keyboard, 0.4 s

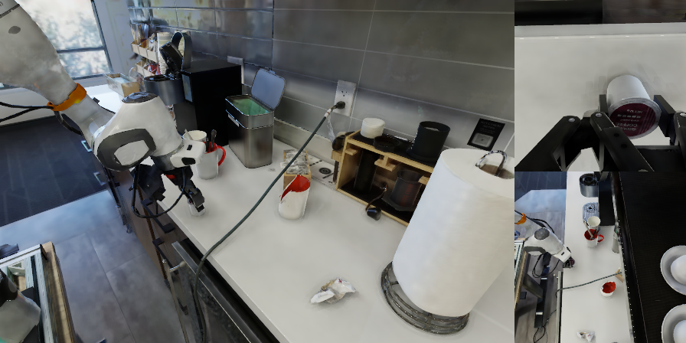R -181 495 599, 19 97 16, -63 0 77, 47. Camera 530, 0 54 84, 100 0 0

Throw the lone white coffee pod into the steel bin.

> x43
